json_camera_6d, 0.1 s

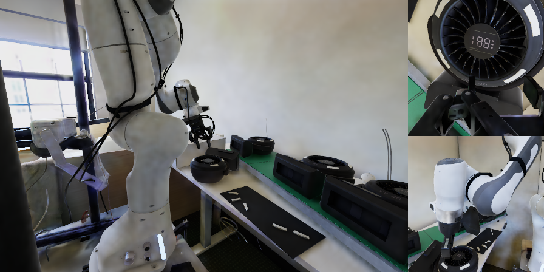R 0 55 872, 32 93 21, -86 18 48, 61. Camera 381, 1 -98 -20
{"arm": {"position": [0.000, 0.055, 0.872], "rotation": [-0.407, 0.331, -0.851, -0.858, 0.183, 0.481], "gripper": 0.061}}

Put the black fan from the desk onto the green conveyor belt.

{"arm": {"position": [0.037, 0.045, 0.911], "rotation": [-0.791, 0.264, -0.551, -0.583, -0.054, 0.811], "gripper": 0.086}}
